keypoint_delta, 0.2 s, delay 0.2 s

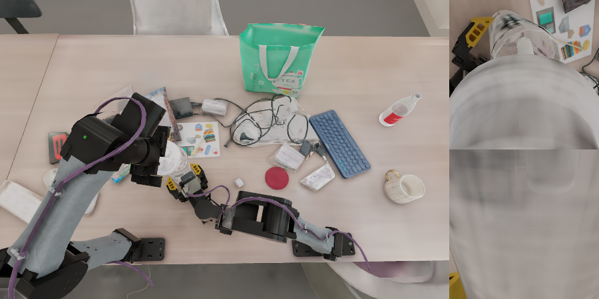R -142 798 234, -56 2 83, 83 -2 56, 75. L -156 578 212, 14 96 24, 14 -26 96, 90. Camera 850, 1 93 38, 100 -1 0

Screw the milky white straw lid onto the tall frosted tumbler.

R500500500508500505492500495 L526557556468537442470482447
